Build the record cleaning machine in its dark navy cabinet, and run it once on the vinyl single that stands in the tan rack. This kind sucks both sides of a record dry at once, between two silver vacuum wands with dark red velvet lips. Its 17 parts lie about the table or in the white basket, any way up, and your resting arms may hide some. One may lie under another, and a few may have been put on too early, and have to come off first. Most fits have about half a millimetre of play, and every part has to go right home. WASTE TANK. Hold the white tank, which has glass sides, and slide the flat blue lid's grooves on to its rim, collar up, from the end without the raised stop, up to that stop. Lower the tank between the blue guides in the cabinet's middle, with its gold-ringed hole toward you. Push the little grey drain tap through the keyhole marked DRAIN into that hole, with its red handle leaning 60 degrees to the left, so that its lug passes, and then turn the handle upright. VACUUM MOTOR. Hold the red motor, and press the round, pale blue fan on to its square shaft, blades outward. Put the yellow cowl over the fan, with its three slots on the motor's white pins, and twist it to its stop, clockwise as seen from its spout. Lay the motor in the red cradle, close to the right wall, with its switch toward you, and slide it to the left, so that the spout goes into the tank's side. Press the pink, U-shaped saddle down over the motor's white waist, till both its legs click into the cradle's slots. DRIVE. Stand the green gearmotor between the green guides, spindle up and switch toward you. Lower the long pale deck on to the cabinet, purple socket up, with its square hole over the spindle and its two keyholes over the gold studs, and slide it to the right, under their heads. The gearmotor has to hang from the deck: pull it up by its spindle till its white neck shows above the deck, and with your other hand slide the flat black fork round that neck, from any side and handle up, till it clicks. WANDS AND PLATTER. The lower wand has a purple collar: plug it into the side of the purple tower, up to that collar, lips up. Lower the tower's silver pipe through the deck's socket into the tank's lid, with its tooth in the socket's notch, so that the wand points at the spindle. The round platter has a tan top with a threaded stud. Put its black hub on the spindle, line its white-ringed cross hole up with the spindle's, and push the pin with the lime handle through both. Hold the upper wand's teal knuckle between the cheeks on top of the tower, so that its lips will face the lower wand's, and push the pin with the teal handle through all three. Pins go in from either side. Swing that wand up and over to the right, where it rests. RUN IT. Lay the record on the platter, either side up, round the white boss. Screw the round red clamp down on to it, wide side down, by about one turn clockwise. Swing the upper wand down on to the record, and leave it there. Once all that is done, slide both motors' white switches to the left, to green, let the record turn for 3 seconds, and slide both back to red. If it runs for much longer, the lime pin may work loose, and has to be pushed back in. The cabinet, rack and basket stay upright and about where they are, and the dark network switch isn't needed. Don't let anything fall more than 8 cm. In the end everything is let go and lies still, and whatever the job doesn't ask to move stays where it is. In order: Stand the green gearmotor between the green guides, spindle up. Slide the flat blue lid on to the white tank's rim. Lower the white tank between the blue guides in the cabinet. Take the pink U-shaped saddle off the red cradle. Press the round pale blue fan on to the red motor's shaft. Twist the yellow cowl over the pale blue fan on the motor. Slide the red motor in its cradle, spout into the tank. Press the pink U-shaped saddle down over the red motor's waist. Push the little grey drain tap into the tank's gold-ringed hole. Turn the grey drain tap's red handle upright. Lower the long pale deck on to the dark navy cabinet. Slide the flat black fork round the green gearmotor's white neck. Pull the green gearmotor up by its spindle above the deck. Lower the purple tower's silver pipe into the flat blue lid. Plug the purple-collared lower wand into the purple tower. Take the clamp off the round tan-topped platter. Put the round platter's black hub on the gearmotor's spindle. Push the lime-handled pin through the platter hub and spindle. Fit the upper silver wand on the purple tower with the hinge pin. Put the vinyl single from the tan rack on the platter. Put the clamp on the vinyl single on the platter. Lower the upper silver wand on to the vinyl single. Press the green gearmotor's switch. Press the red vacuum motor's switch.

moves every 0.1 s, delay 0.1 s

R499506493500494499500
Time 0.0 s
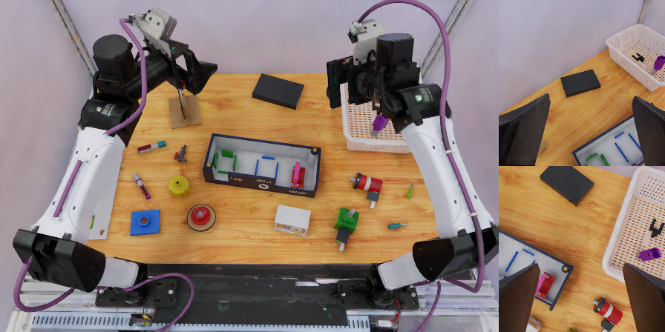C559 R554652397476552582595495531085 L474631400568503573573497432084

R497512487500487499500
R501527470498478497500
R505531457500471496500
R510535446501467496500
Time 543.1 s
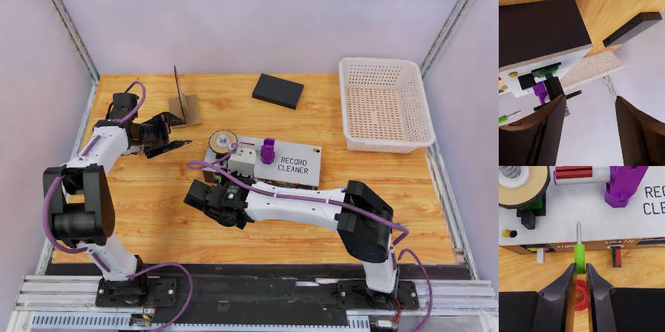C559 R492705365515547587598504481010 L454705400551573545475462589051

R468512501504499493491 L503494493502501496500
R471511502504499493491 L503494493502501496500
R483509502503500493491 L503494493502501496500
R491507503503501493491 L502494494501501497500
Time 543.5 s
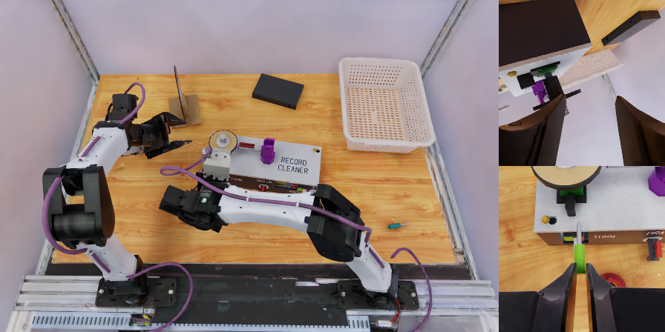C559 R478708364512546588599505484010 L455705400552572546474462589051

R502505503503501493491 L502495497
R507504503503501493491 L501498499
R508504504503501493491
R507504504503501493491
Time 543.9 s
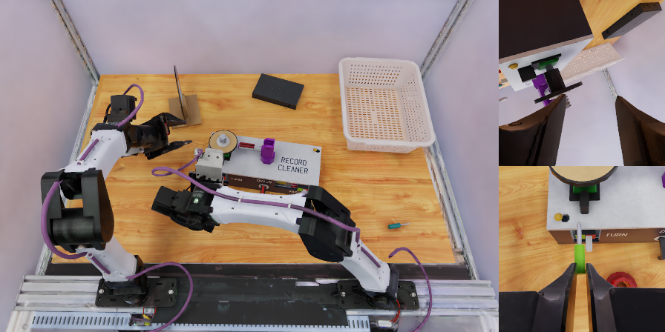C559 R475708364512546588599505484010 L455703399554570546474461589051

R507504511503501493491
R507504518503500494491
R508504527503500494491
R510504535503500494491
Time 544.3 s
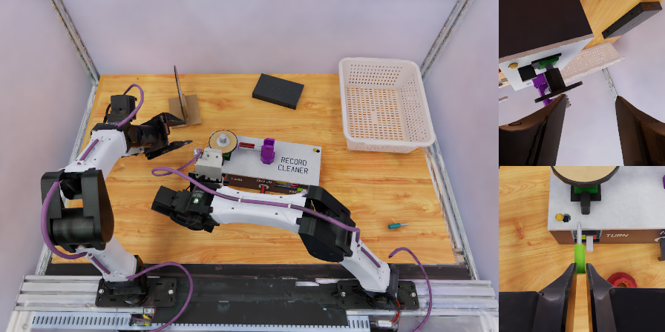C559 R474708365511545589599505486010 L455703399554570546474461589051

R515506535502502493491
R518508529501503493491
R514508517501502493491
R511509509500501494491
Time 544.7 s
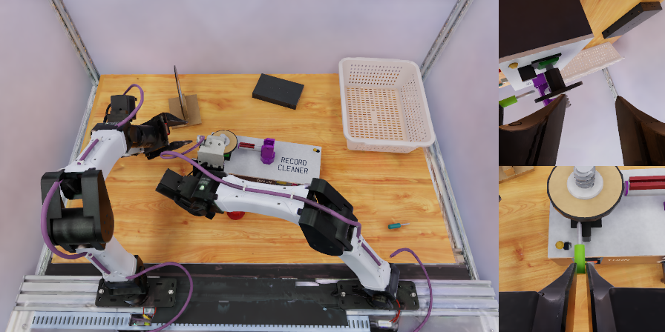C559 R476707374513543589598505483010 L455703399554570546474461589051

R508509504500500494491
R509510504500500494491
R509510504500500494491
R509510504500500494491
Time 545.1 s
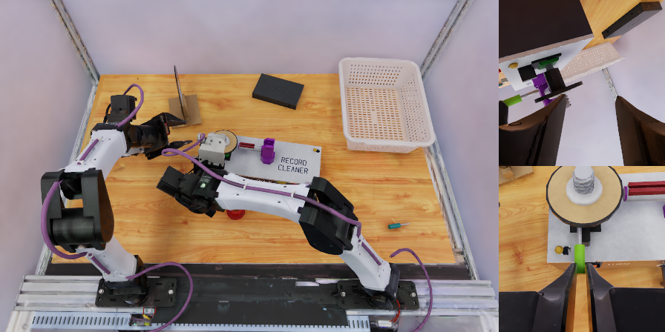C559 R476707375513543589599505484010 L455703399554570546474461589051

R508508503500500495491
R505504502500501496491
R504501503
R503500503
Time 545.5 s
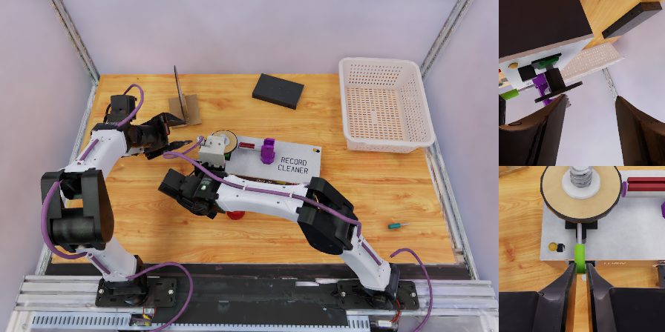C559 R477709375513543589599501485010 L455703399554570546474461589051

R503500503
R503500502
hold
hold
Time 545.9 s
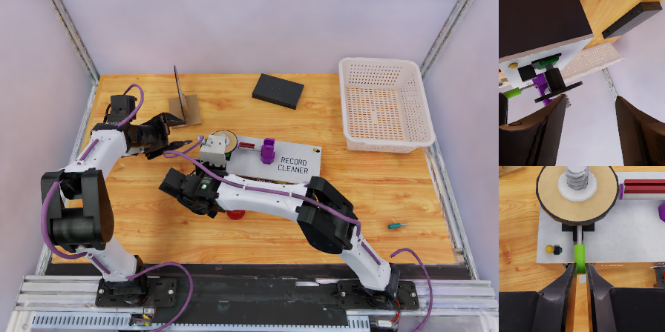C559 R478709375515543589599500484010 L455703399554570546474461589051

R499497500
R498497500
R498499500
R499500500
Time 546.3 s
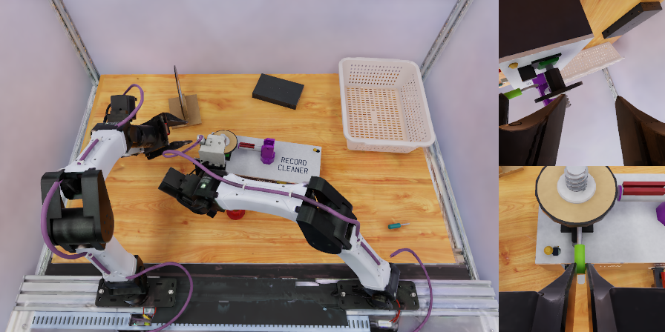C559 R478709375516543589599498484010 L455703399554570546474461589051

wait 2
R498501501501499501491
R497500504501498501491
R498501506502497501491
R499501507502497500491
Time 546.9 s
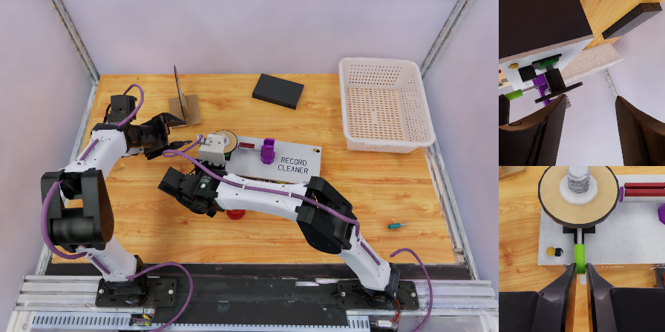C559 R478709376515542589599500484010 L455703398554570546474462589051

R503503506501497499491
R504499506
R503497504
R503495502
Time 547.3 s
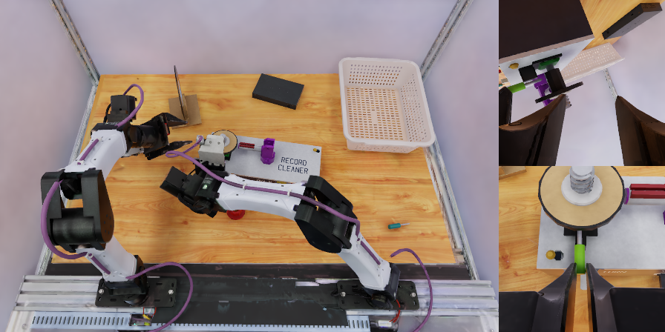C559 R478711377514541590599498485010 L455703398554570546474462589051

R503495502
R503495502
R503495502
R503495502
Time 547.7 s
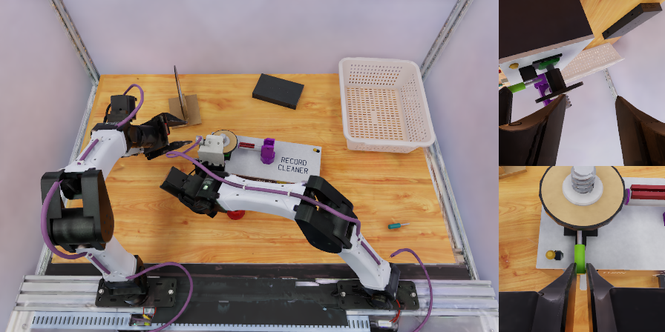C559 R478711377514541590599498486010 L455703398554570546474462589051

R503495502
R502495502
R501496501
R498496498
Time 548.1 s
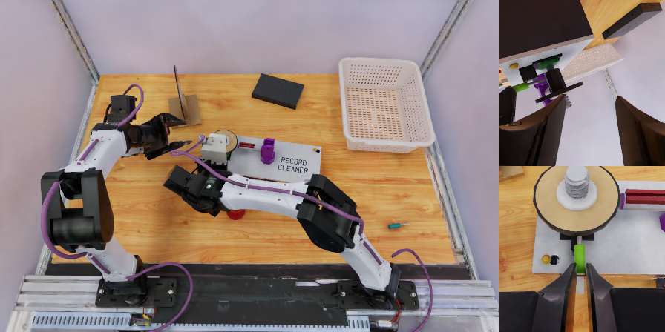C559 R479711379514540590599498485010 L455703398554570546474462589051

R496497496
R496497497
R497499497
R498501498
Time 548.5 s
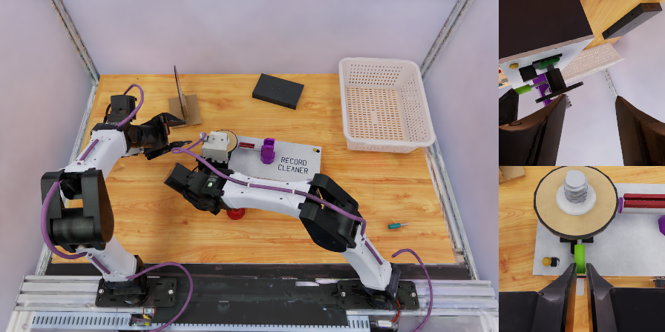C559 R479710379513541590599499486010 L455703398554570546474462589051

R498501499
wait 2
R500500499500497499491
R500500498500494499491
R500500498500494499491
R498497499500496501491
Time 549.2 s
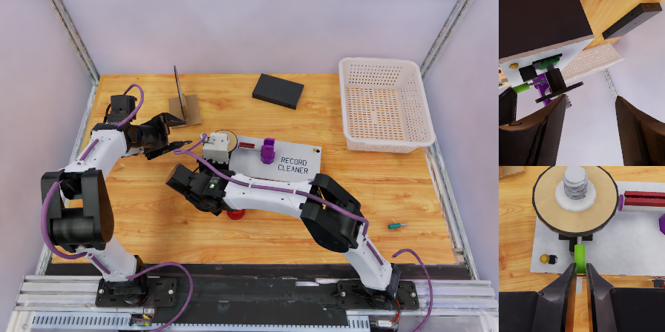C559 R480711378511542590599498488010 L455703398554570546474462589051

R496496501
R497499501
hold
hold
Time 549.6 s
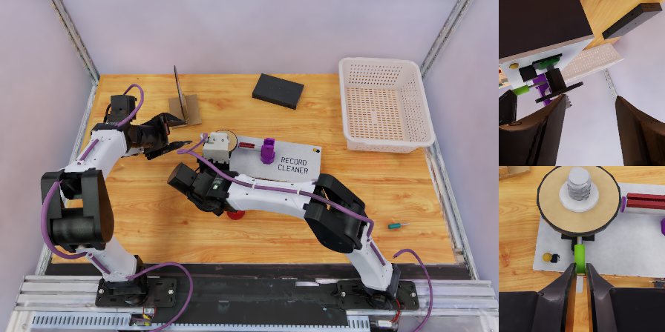C559 R479710378509542591600499491010 L455703398554570546474462589051

hold
hold
hold
hold
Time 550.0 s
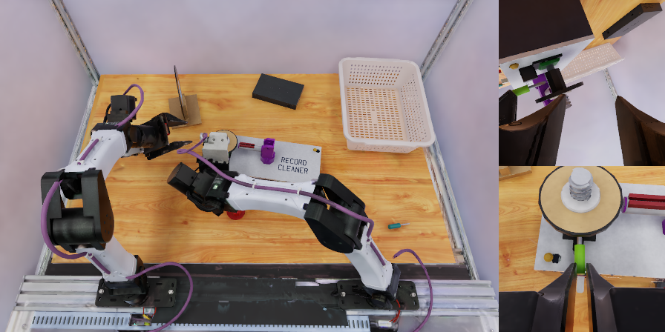C559 R479710378508542591600499491010 L455703398554570546474462589051

R502500500
R503501501499502499491
R503501501
R502500500
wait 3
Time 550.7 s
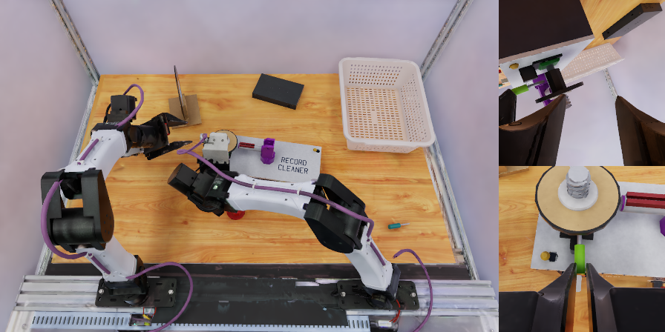C559 R480710378509542590600498491010 L455703398554570546474462589051

R499498501
R498499501
R499502501
R500504500
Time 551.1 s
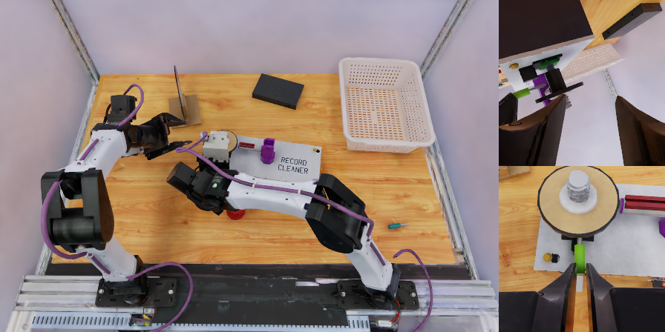C559 R479708378509542590600499490010 L455703398554570546474462589051

R501505500
R500505500
R500505501
R500505501
R500504501
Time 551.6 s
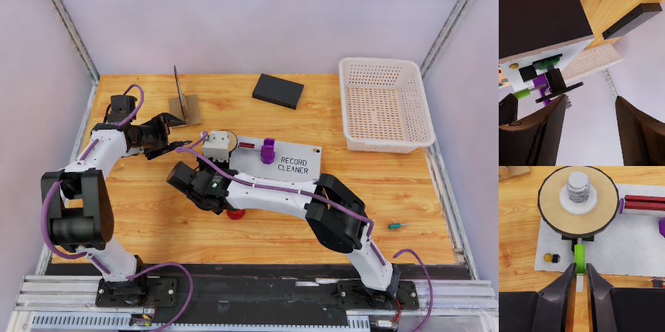C559 R479709378509542590600499490010 L455703398554570546474462589051

hold
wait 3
R499499501501498500491
R498499502501497500491
R499499503
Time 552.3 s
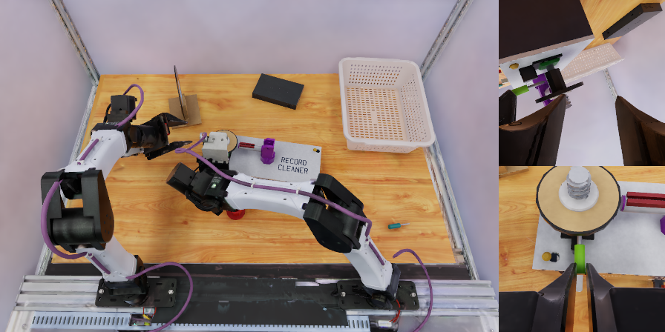C559 R479710378509542590600498490010 L455703398554570546474462589051

R502501502
R504502502
R505502503
R504500504
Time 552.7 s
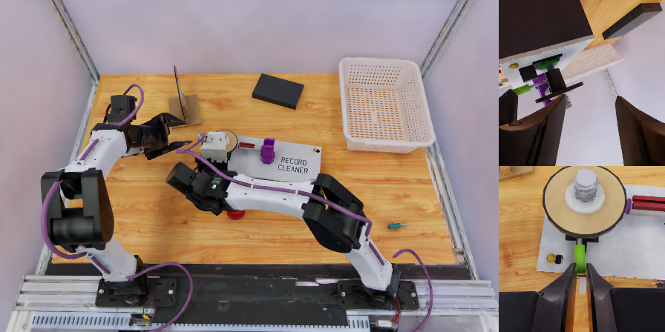C559 R478710379508541591600498492010 L455703398554570546474462589051

R504500504
R505501503
R505501503
R505501503
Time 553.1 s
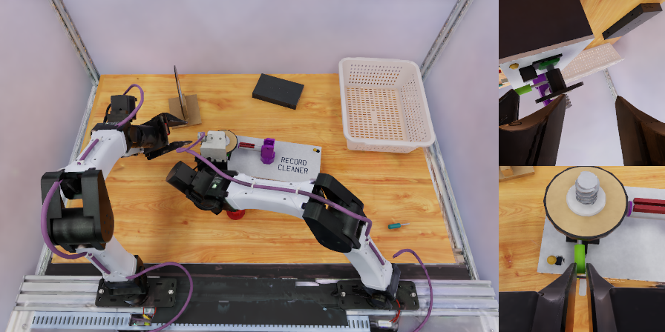C559 R478709379508541591600498492010 L455703398554570546474462589051

R505501503
R506501502
R506501502
R505499502
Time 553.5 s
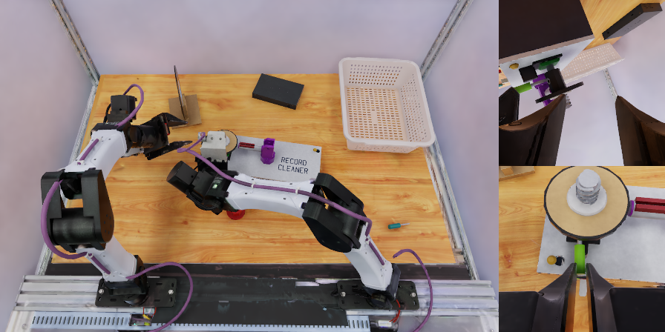C559 R478710379507541591600498493010 L455703398554570546474462589051

R504496502
R504496502
R504496501
R504496501
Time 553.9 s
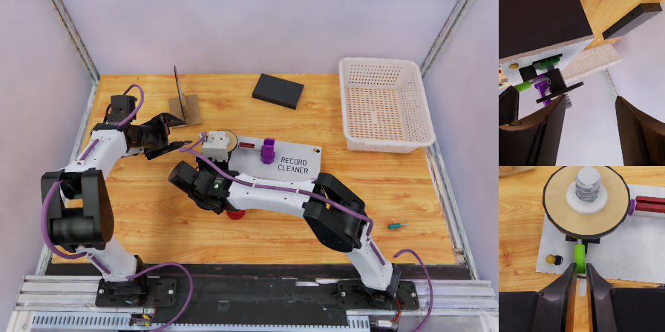C559 R478711379506542590600499494010 L455703398554570546474462589051

R504497501
R503497501
R503497501
R503497501
R503497501
R503497501
R503497501
R502498501
R502498501
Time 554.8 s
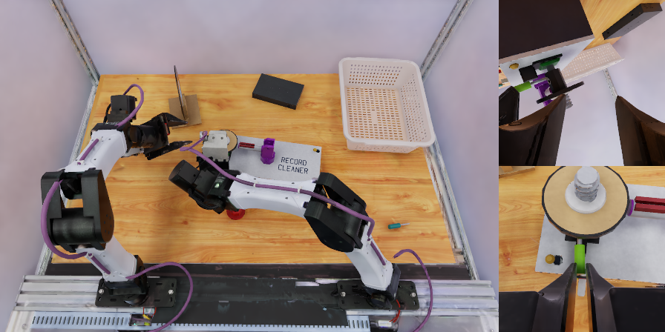C559 R478711379506543590600499494010 L455703398554570546474462589051

R502498501
R501498501
R501498501
R501498502
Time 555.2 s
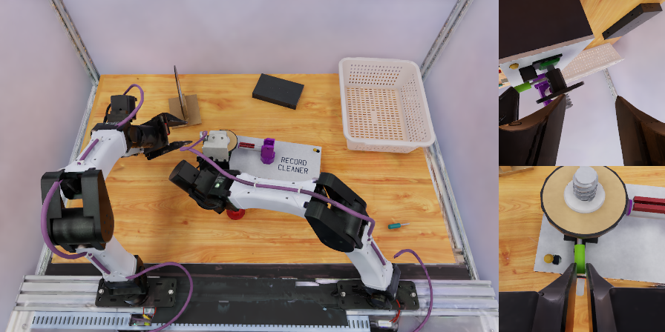C559 R479710379506543590600498494010 L455703398554570546474462589051

R501498502
R501498502
R502500498500504499491
R503501494499506499491
R503501495499506499491
R497502495499507500491
R489509492497505501491
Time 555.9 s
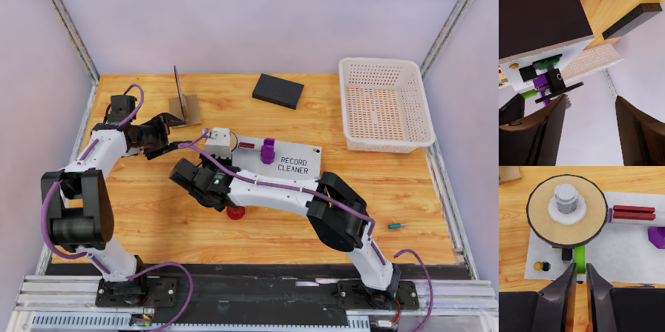C559 R483707380514540590599496487010 L455703398554570546474462589051

R482514489496503502491
R480514490497502502491
R481514490497501502491
R480514491497499503491
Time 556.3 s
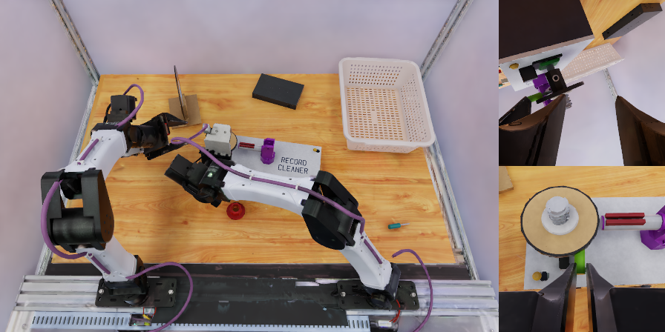C559 R483705382520540589598496480010 L455703398554570546474462589051

R480513492497498503491
R481514492497497504491
R481513491497497503491
R480514491498496504491
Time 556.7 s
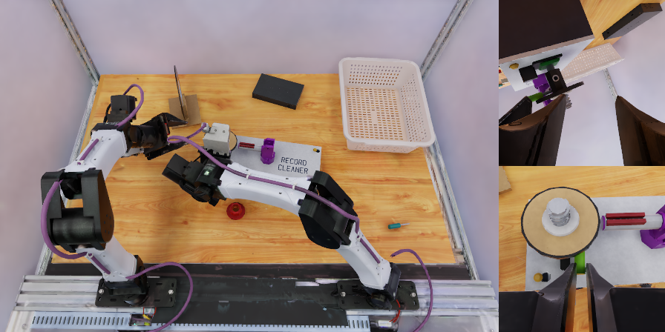C559 R483705382522541589598495478010 L455703398554570546474462589051

R479514490498496504491
R480514490497496504491
R480514490497496504491
R481513492498497504491
R483512492498497503491
R486510492497497502491
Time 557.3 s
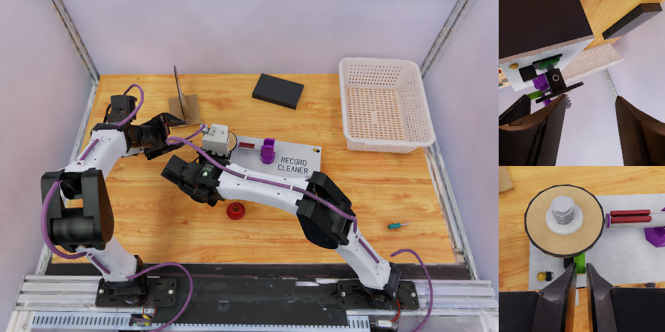C559 R481707382521540589598496478010 L455703398554570546474462589051

R489507494497497503491
R489505494497497504491
R490504494497497504491
R490504495497497504491
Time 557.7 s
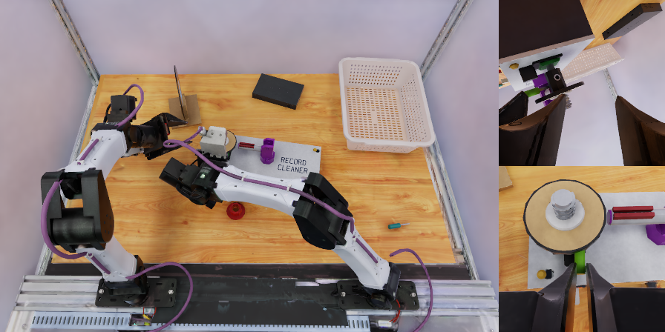C559 R481708381522540589598495478010 L455703398554570546474462589051

R491503496497497504491
R493503498498498504491
R496501502499500504491
R506499505
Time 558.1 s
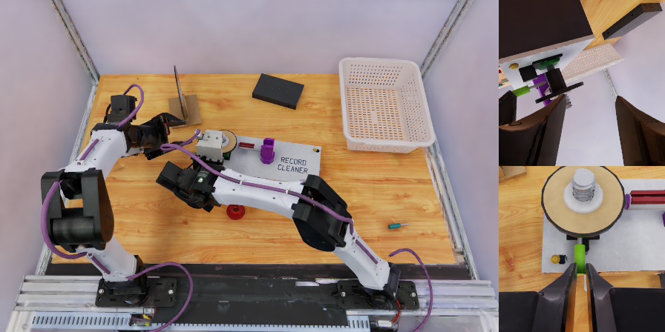C559 R476709378515544589599500483010 L455703398554570546474462589051

R512498506501503496491
R512498506501502495491
R511498505501502495491
R511498504501502495491
